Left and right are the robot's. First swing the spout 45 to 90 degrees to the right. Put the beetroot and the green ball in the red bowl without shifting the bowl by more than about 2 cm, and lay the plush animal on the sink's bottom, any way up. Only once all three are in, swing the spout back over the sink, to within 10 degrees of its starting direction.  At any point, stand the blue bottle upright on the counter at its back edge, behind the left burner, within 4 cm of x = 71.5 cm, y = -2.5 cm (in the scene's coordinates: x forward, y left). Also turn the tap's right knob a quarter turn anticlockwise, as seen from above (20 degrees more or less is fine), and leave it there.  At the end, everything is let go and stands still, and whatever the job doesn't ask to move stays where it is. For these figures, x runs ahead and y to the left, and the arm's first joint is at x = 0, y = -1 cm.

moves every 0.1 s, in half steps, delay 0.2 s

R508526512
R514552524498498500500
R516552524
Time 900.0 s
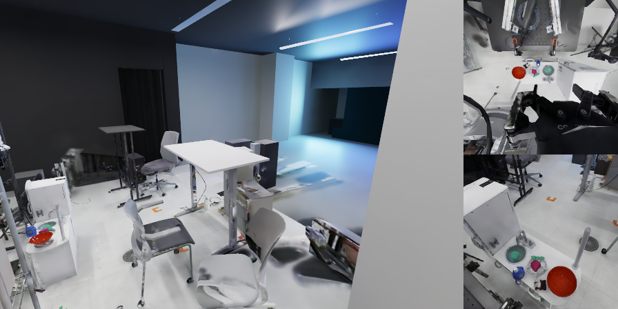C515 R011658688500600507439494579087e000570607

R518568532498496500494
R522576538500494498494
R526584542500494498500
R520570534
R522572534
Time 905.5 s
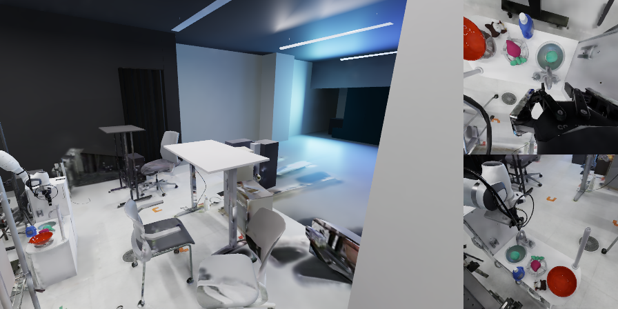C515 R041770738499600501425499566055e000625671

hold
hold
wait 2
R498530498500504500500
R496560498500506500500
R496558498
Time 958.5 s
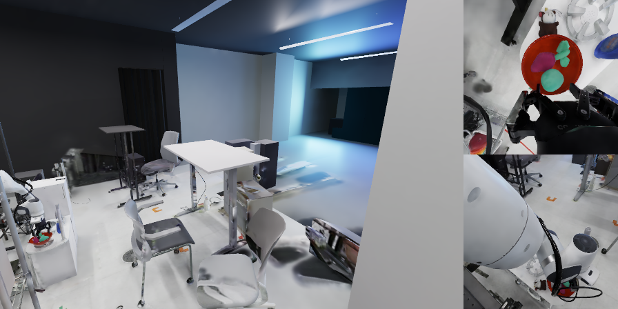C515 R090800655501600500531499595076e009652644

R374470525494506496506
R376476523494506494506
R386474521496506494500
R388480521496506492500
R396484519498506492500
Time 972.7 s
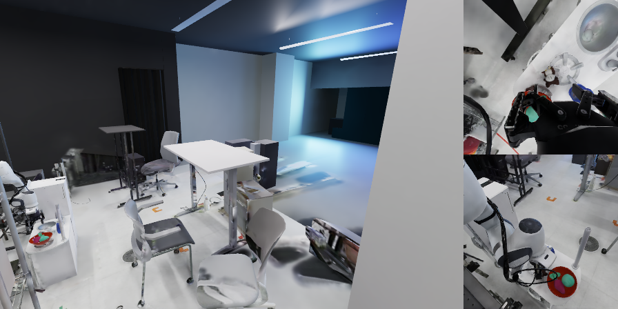C515 R056796679500600501520499598084e000636659

R506580494510474472491
R506580494508478480500
R512566502506482486500
R520554512506486490500
R522542516504490494500
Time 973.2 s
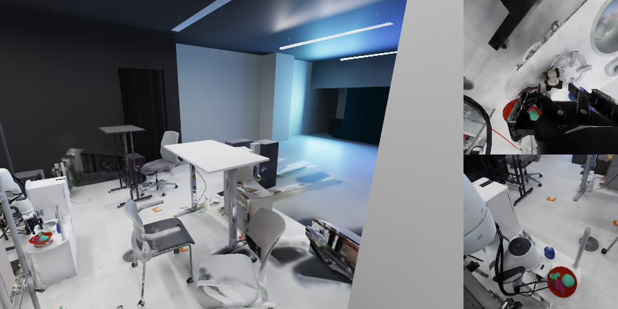C515 R056808678514599507509492599071e004647655

R520536516502492496500
R516530516502492496500
R512526512502492498500
R508524512500492498500
R506522510500492498500
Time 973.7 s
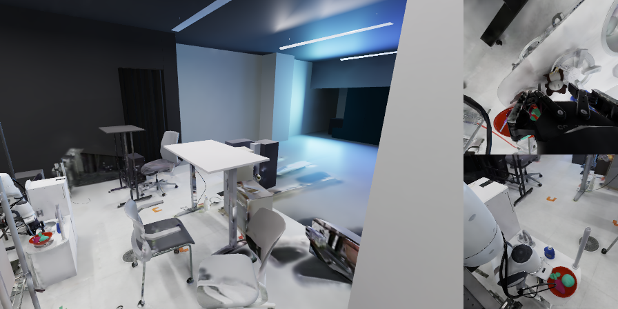C515 R059816678517598509507490599071e005656653

R506522510500492498500
R504518510500492500500
R502514508500492500500
R502510508500492500500
R500506508500492500492
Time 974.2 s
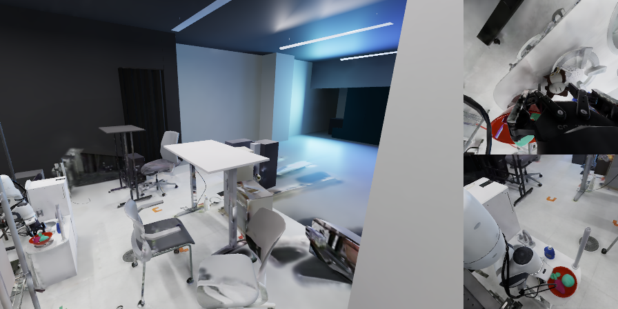C515 R060819679518598509507490599071e005660653

R500506508500490500492
R500504508500490500460
R498502508500492500460
R498502506498492502460
R498506496498492502460
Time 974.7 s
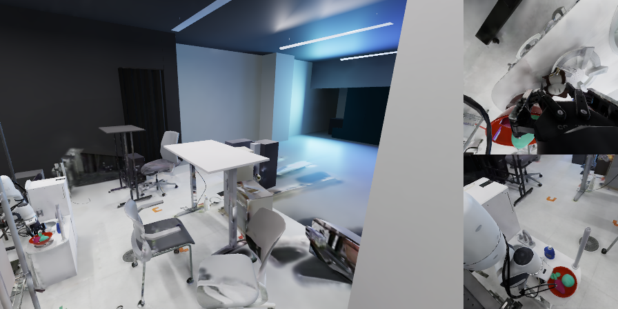C515 R060820680518598510507489599055e005662653

R498508492496494502460
R498510490496494502460
R498510490496494502460
R498510490496494502460
R498510490496494502490
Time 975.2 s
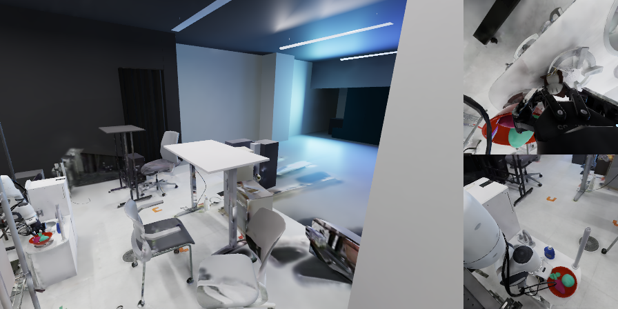C515 R060819681518598510506488599043e004660654

R498510490496494502490
R498510490496494502490
R498510490496494502490
R498510490496494502490
R498510490496494502490
R498510490496494502490
R498510490496494502490
R498510490496494502490
R498510490496494502490
R498510490496494502490
R498510490496494502490
R496486490496494502490
R492464492496494502490
R478428512494480504490
R464392532492468506490
R445394555490460508490
R431410569488460510490
R421434571486460512490
R434458545488468510490
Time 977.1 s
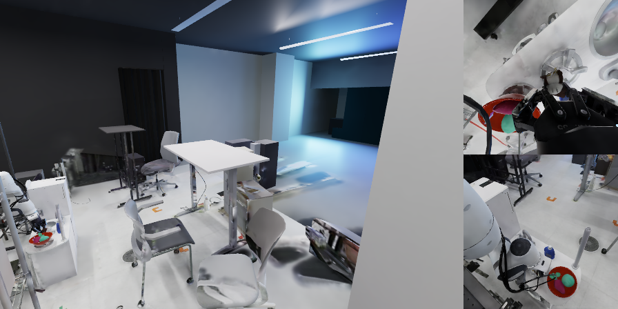C515 R059810687517598511496489599043e004653656

R438474541486468508490
R442482539486468508490
R442484549486464508490
R454482542488470506490
R458482550490470506490
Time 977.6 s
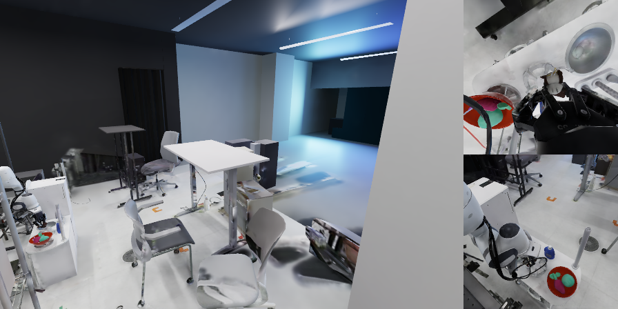C515 R048806701511599510480492598043e000647665

R457482556488468506490
R455484564488464506490
R465484552490470504490
R463492554490470504490
R461500556488468504490
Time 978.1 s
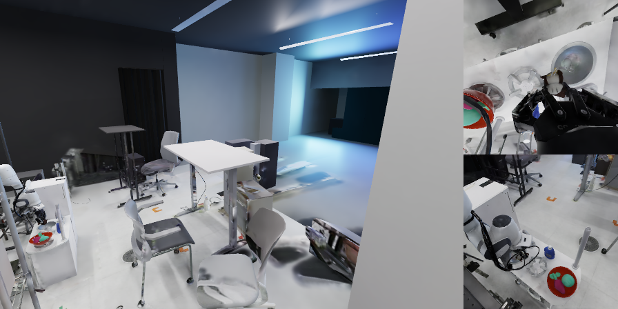C515 R039805713506599508465494594043e000646672

R459506564488464504490
R472506548488472502490
R478532540490476502490
R482558532492482500490
R486572528492484500490
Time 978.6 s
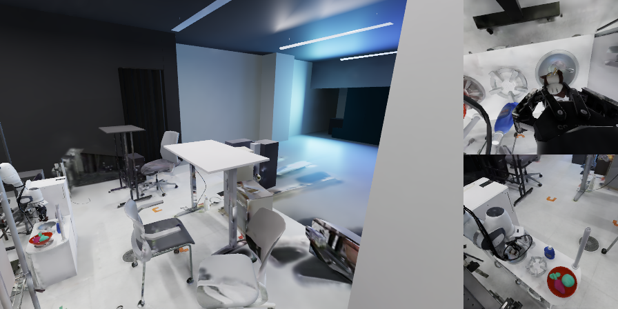C515 R031805725502600506452496588043e000648677

R492590520494486498490
R498600514494490498490
R504594508494492496490
R510588506494492496490
R512576506494494496490
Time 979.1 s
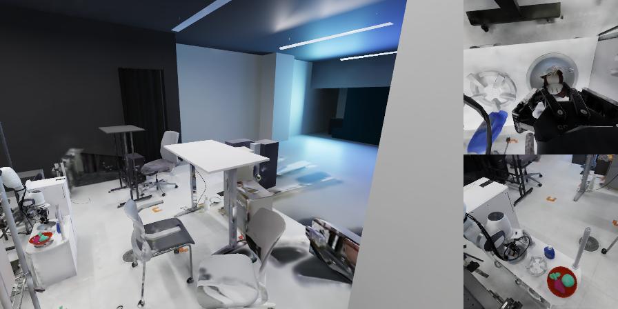C515 R027817730500600505448496585043e000659679

R512564508494494496490
R510554508496494496490
R510538506496494496490
R508530504494496496490
R508526502494496498490
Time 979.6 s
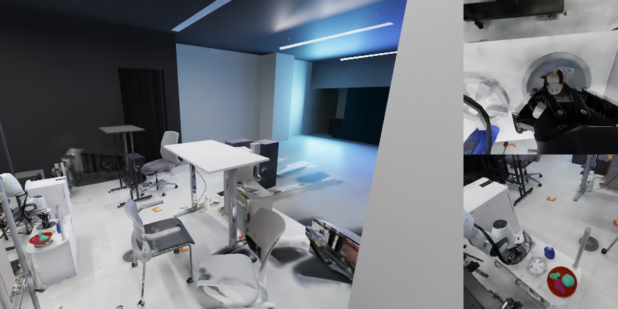C515 R028830730500600505447496585043e000673677

R506522502494496498490
R506522500494494498490
R506524498494494496490
R506524496494494496490
R506520496494496496490
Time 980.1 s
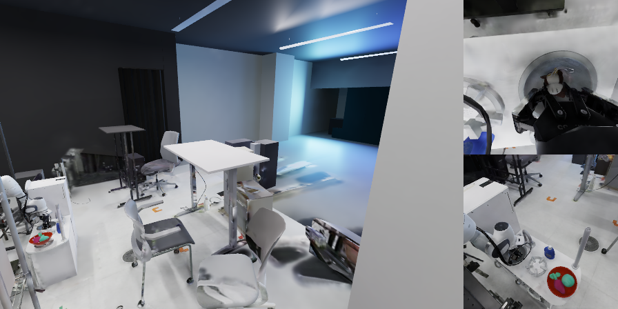C515 R028834731500600505447496585043e000679675

R504514496494496498490
R504508498494496498490
R504504498494496498490
R504500498494496498490
R504500496492494498490
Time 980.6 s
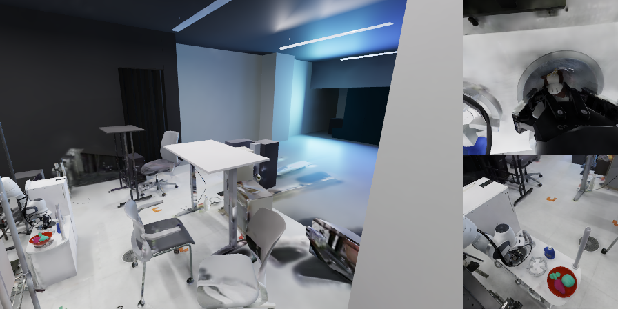C515 R028837731501600505447496585043e000683674

R502500496494496498490
hold
hold
hold
hold
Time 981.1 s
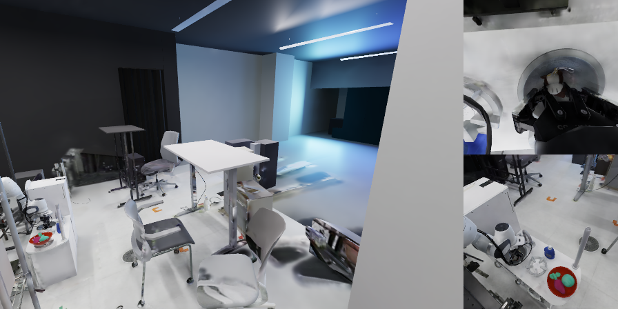C515 R029836730501600503446498584043e000683674

hold
hold
hold
R500498500500500500522
R500498500500500500522
R500498500500500500522
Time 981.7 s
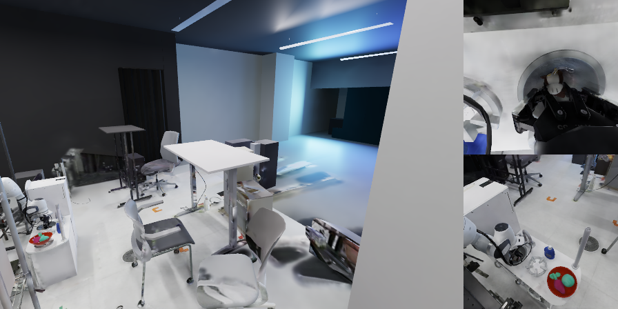C515 R029837730502600502446499584043e000683675

R500498500500500500516
R500466500500500500507
R500434500
R500390500500490500500
R496352496498478500500
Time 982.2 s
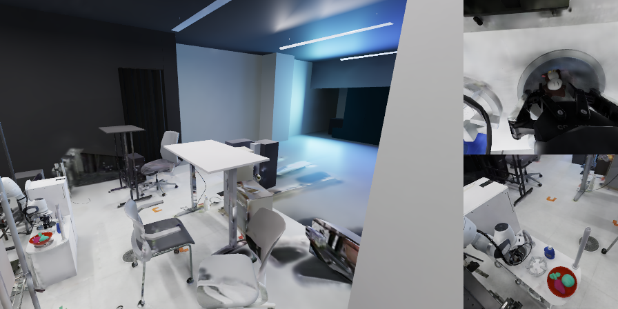C515 R029836731502600502446499584065e000681675

R488330490498462502500
R478320484496450504500
R470362478498460506500
R466364474498458506500
R462364474498452506500
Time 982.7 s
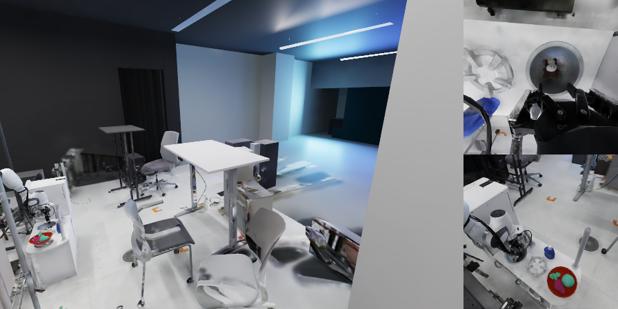C515 R033815734504600502433501575065e000662679

R466350476498444506500
R470336482500442508500
R498338486500440508500
R524348486498438508500
R550390486498444508492
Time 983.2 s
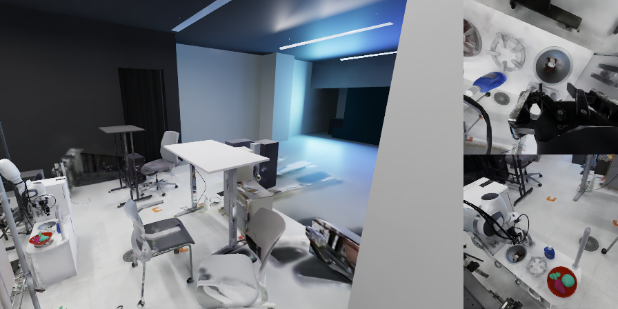C515 R033793733504600500415503552065e000640678

R562430491500450508492
R560466497500456506494
R546488506502466506500
R538498514502470506495
R532504522504474504495
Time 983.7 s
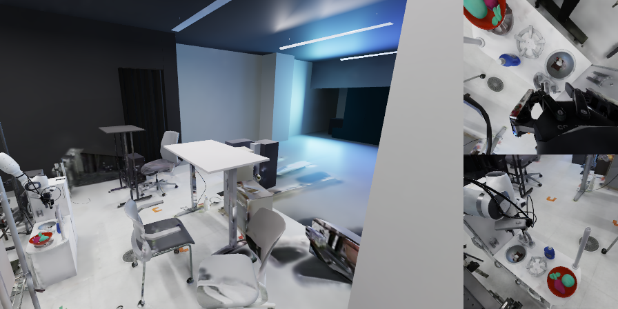C515 R045776730502600498403503525057e000628671

R530506524504476504500
R528506522504478504500
R524506520504482504500
R520504520506484504500
R518504518506486504500
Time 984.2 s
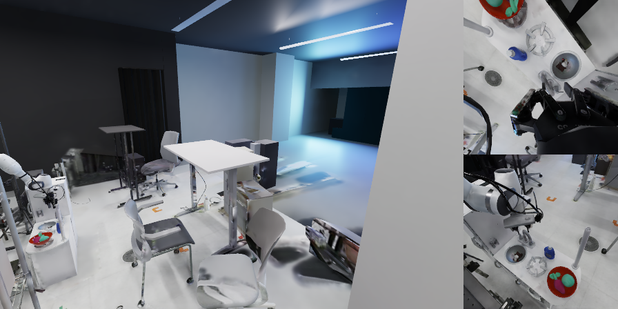C515 R052776731502600497401502513052e000632669

R516502518506486504500
R516502518504486504500
R512502518504486504500
R506502518504490504500
R500502516506492504500
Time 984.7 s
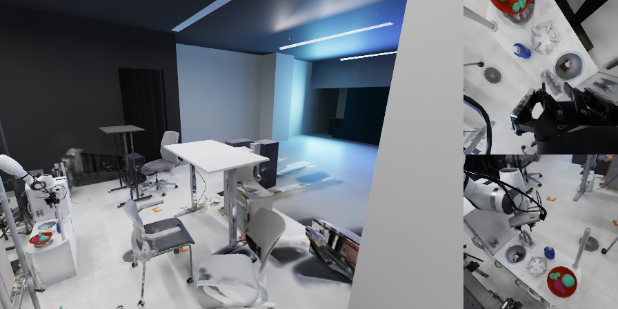C515 R056776731502600497400502508052e000634668

R498502514506492504500
R496500514506492504500
R496500514506494504500
R496500512504496502500
R498500508
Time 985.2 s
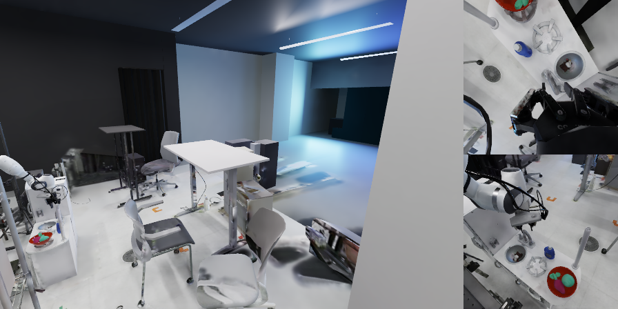C515 R057776732501600498400501506052e000636668

hold
hold
hold
hold
hold
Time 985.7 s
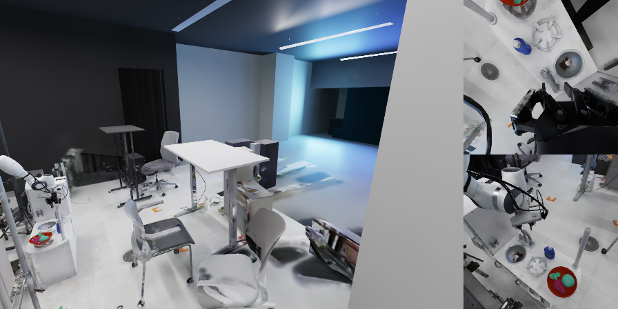C515 R056776734500600499400500504052e000637667

R502530498
R502560498500498500500
R504560498
R502576500
R500584502502502498500
R504566506
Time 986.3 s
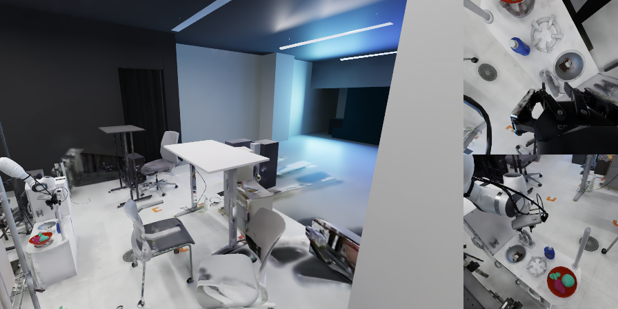C515 R056782733499600498400499504052e000641667

R492546506502516496500
R482526506504530496500
R474508508502544494500
R468500510502552494500
R464496508502556496500
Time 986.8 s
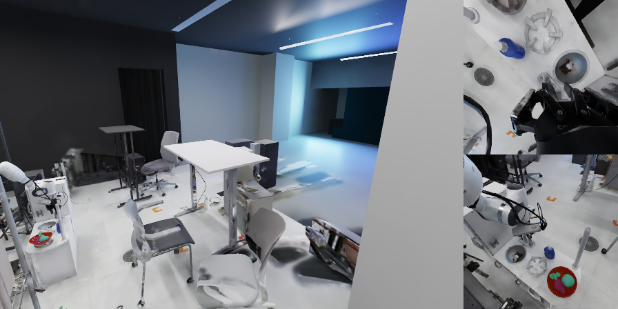C515 R053793732498600498401498511052e000649668

R462492504500560496500
R464488502500562496500
R466484500500562496500
R468482500500562496500
R468480500498564496500
